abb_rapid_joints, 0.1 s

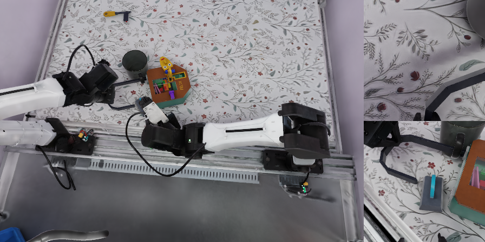R joints 91 112 75 -12 35 36, 86 92 108, 57 55 -61, 68 -74 -3, 29. L joints -45 67 31 -35 -18 -40, 195 277 48, 44 1 -90, -4 -100 -3, 8. Camera -154 -21 854, 31 2 -95, 8 -100 1
T_ROB_R: MoveAbsJ [90.9,112.2,74.9,-11.8,35.1,35.8], vmax, fine, tool0;
T_ROB_R: g_MoveTo 29.0;
T_ROB_L: MoveAbsJ [-45.2,67.2,30.5,-35.0,-18.3,-40.4], vmax, fine, tool0;
T_ROB_L: g_MoveTo 8.4;

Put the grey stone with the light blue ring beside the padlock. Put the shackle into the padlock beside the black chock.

T_ROB_R: g_MoveTo 30.3;
T_ROB_L: MoveAbsJ [-46.0,68.6,31.4,-34.1,-18.6,-41.3], vmax, fine, tool0;
T_ROB_L: g_MoveTo 0.0;
